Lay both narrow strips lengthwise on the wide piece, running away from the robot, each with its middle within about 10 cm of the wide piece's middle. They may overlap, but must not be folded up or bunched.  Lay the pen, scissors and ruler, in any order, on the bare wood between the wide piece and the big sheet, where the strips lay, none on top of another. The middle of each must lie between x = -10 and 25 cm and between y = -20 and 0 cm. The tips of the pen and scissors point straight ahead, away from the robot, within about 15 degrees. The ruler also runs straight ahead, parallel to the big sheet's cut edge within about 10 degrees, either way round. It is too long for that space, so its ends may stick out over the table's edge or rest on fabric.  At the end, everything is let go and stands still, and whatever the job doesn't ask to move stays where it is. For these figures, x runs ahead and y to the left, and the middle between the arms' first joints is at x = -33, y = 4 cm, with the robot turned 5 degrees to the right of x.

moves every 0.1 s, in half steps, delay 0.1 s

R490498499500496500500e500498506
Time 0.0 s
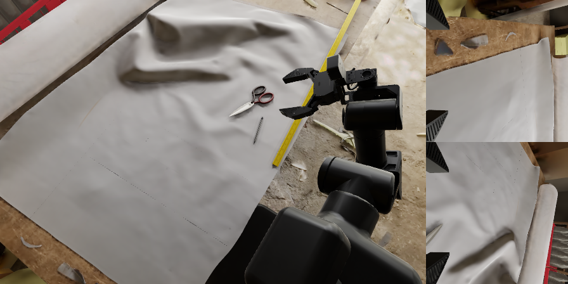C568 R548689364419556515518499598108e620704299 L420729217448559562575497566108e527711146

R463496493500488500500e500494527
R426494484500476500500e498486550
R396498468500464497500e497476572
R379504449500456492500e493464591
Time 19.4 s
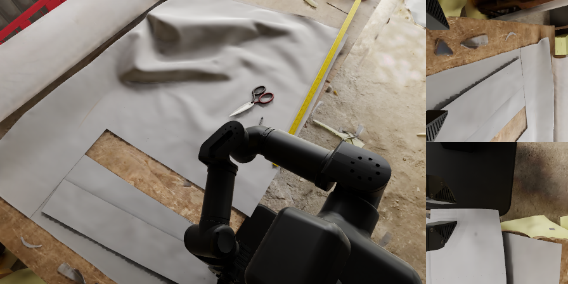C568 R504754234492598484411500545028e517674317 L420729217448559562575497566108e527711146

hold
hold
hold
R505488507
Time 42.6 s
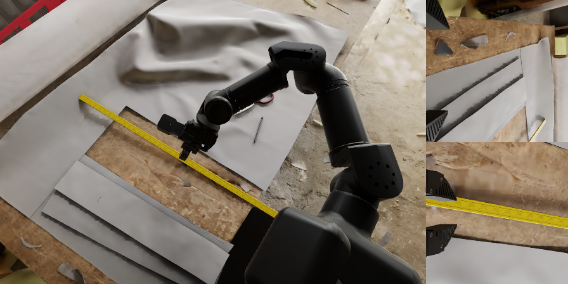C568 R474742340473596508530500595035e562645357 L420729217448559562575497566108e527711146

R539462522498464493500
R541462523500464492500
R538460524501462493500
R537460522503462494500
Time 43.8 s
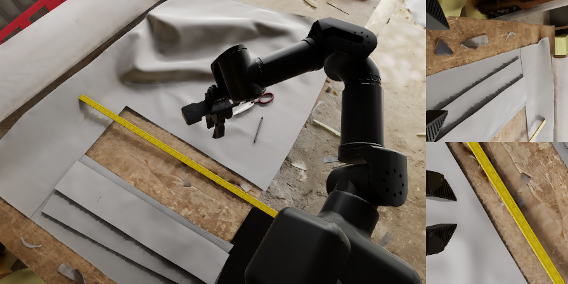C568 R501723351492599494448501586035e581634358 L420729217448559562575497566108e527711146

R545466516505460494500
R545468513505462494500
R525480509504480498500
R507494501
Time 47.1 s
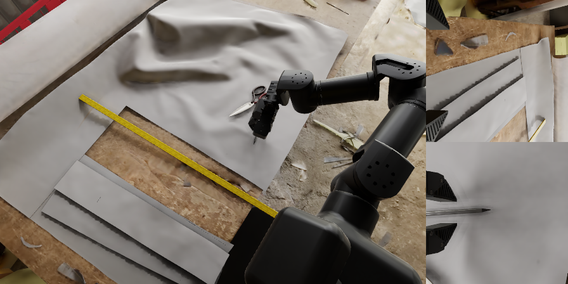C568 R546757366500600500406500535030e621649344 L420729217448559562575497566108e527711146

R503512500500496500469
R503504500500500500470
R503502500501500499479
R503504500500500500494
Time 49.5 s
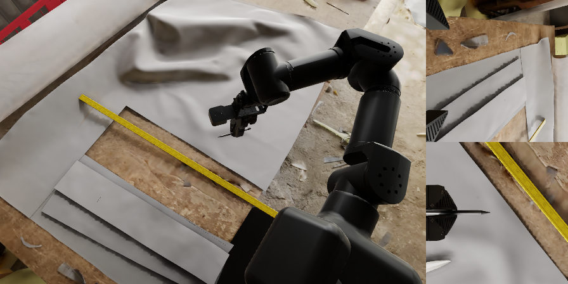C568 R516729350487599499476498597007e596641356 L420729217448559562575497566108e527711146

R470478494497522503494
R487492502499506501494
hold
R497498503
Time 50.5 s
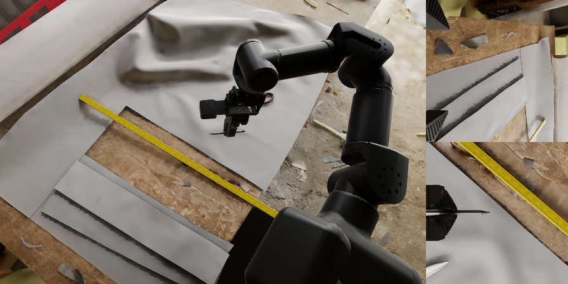C568 R509726349485599498487500599007e586640357 L420729217448559562575497566108e527711146

R402532462489518501494e403502506
R384542455490524496494e378506500
R374554451491532495494e362516488
R376564447494538492494e357524473
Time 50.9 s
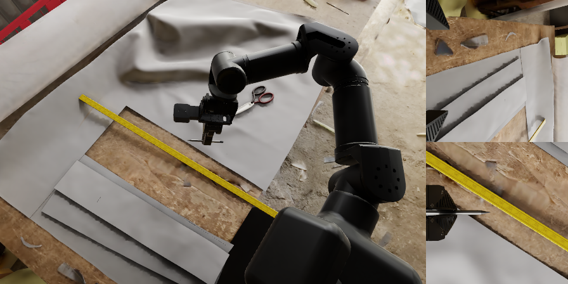C568 R485733340484598494505507600007e566641356 L420729217448559562575497566108e527711146

R388572447498542487494e359534459
R402572444502542483494e367540447
R425570446502540480494e384542441
R446560449503534481494e407538442
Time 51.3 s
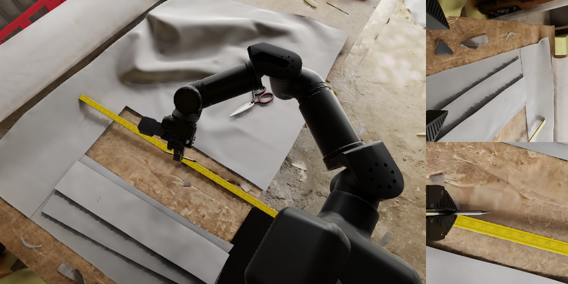C568 R464745329492600498536505593007e541647349 L420729217448559562575497566108e527711146

R465548461503526484494e434530451
R484530472502516491494e462520468
R497514492501506496494e487508488
R503506500
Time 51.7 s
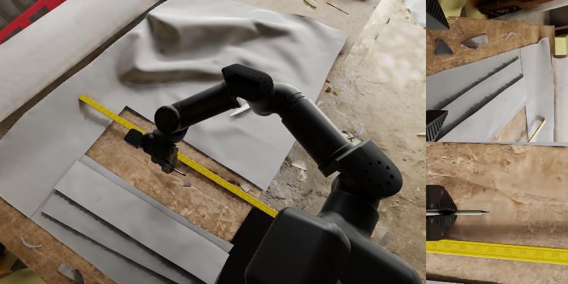C568 R459751324499600500548500588007e530651341 L420729217448559562575497566108e527711146

R503504500
R503504497
R503504497
R503504497
hold
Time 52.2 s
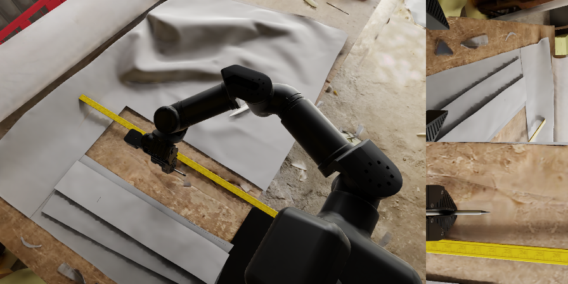C568 R459751324500600500547500588007e529652341 L420729217448559562575497566108e527711146

hold
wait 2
R500512500
R501524501
R503530503
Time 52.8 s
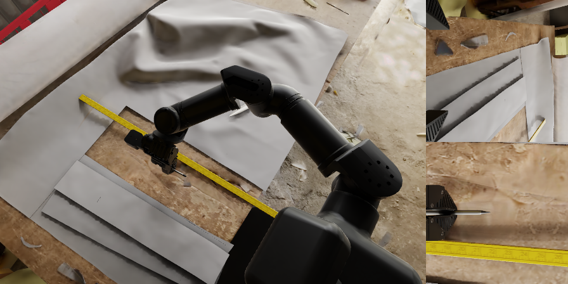C568 R459754324500600500547501588007e529653340 L420729217448559562575497566108e527711146

R500530503
R499530501501502501494
R501518501
R503508500500500500516
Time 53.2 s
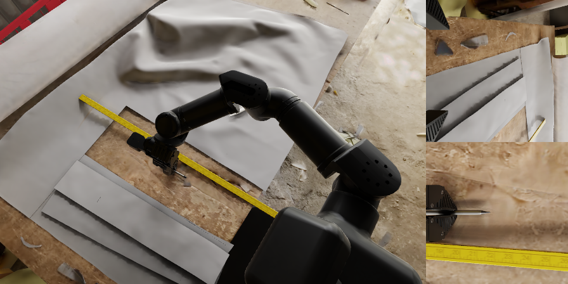C568 R459759324499600500548500588007e529655340 L420729217448559562575497566108e527711146

R500500503500500500516
R502500504500500500513
R501500501500500500505
hold
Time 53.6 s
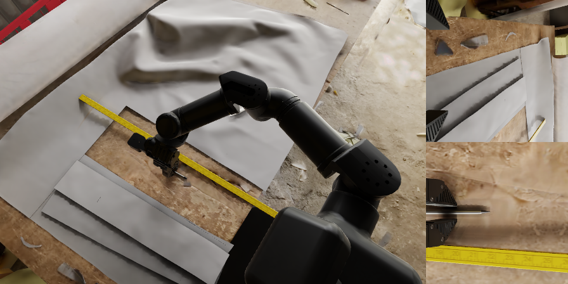C568 R459759324499600500548501587020e529655340 L420729217448559562575497566108e527711146

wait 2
R500488500
R500476500
R506450508500494503529
R515432519499488504529
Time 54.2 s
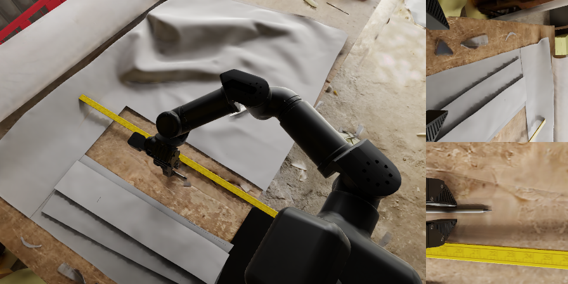C568 R461755324499600500547500588027e531653342 L420729217448559562575497566108e527711146

R529434534499476507522
R538446545499464510509
R545452546499462510500
R543450545501462511500
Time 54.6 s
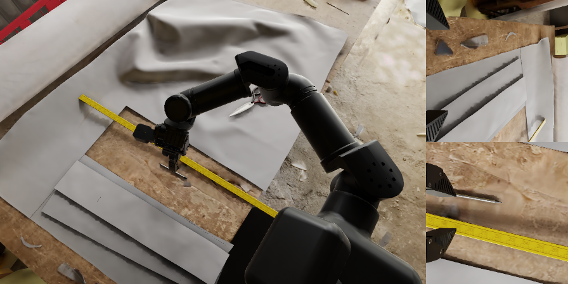C568 R469745332494600498525503597049e541646349 L420729217448559562575497566108e527711146

R542448543501462511500
R543448545502464513500
R542448546503462511500
R545450543503462508500
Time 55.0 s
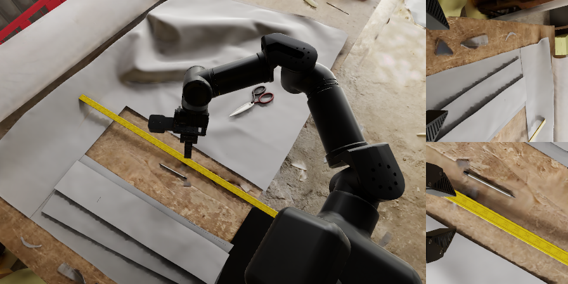C568 R479736341488599497496503600049e554641355 L420729217448559562575497566108e527711146

R542450540506462505500
R543450542507462504500
R543448542507460501500
R545450543508460500500
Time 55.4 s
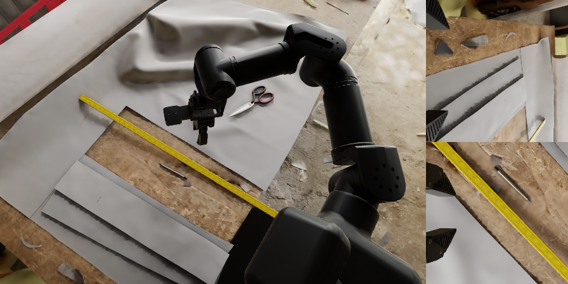C568 R488727350487599497468499595049e567637357 L420729217448559562575497566108e527711146

R546452542507464498500e565458500
R549454541506468497500e565460497
R530470530507484498500
R509490508
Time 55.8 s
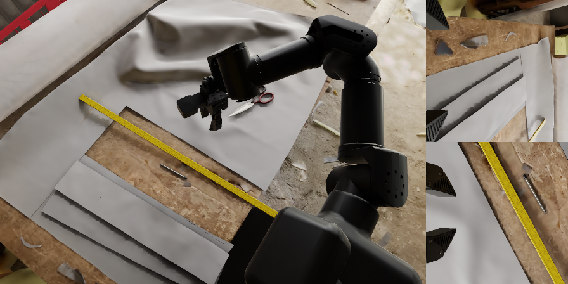C568 R496719358489599499449495586049e578632358 L420729217448559562575497566108e527711146

hold
hold
hold
R499502504e503502500
R498514520496502504500e513514501
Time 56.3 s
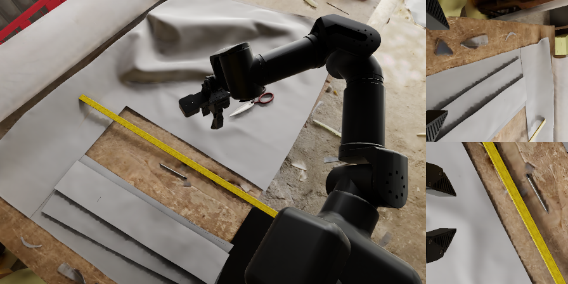C568 R497719358489599500449495586049e580633358 L420729217448559562575497566108e527711146

R501534541493502507500e527530503
R517554564492506506500e540544504
R539570579494506503500e548550500
R567576593e558550496
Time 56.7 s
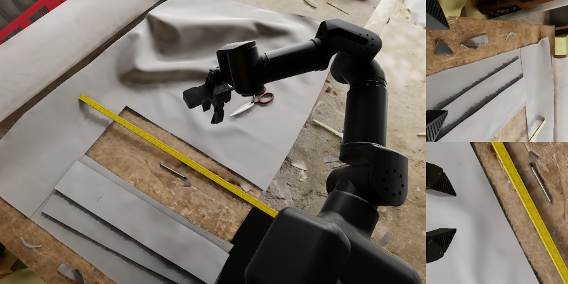C568 R498727370484599496450495587049e587638357 L420729217448559562575497566108e527711146

R598582594500502494500e565546491
R626582593502502486500e564538485
R640578581503500481500e560528484
R638564568503498481500e553520483
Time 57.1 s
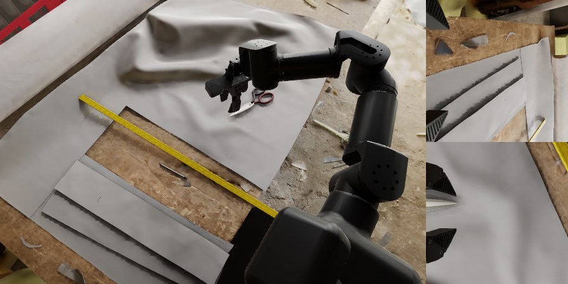C568 R520742389491600499449497586049e598646356 L420729217448559562575497566108e527711146

R620548549502498483500e543512485
R579528529501500487500e525506490
R532510510e510502495
R506500503
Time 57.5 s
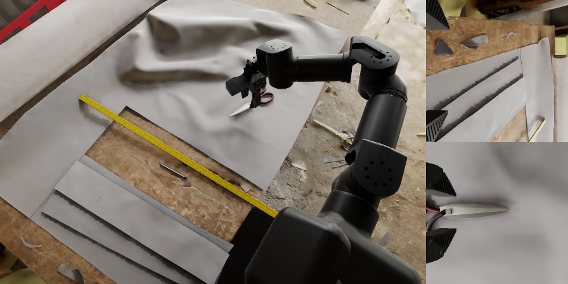C568 R537749395500600499448501586049e604648353 L420729217448559562575497566108e527711146

hold
hold
hold
R501512501501500501495
R501524501501500501495
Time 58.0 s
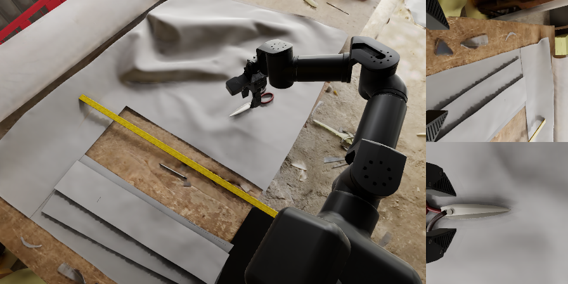C568 R536749396499600500448499586049e604648353 L420729217448559562575497566108e527711146

R506532497
R504534496
R503532497
R504532498499498499500
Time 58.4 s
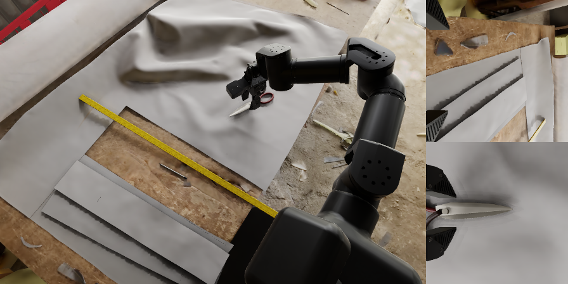C568 R537755396499600500448499586045e603649354 L420729217448559562575497566108e527711146

R503520497
R503510497500500500460
R499502499500500500460
R501502496499500499464
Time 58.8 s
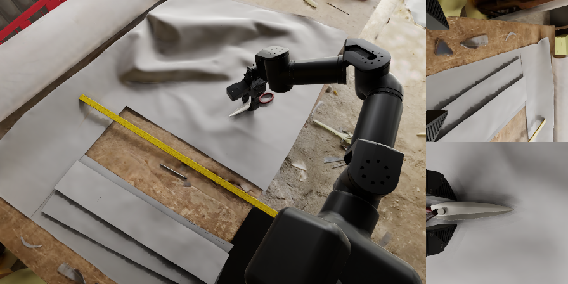C568 R537757396499600500448499585028e602650354 L420729217448559562575497566108e527711146

R501502499499500499473
R501502499500500500473
R501502499500500500473
R501490499
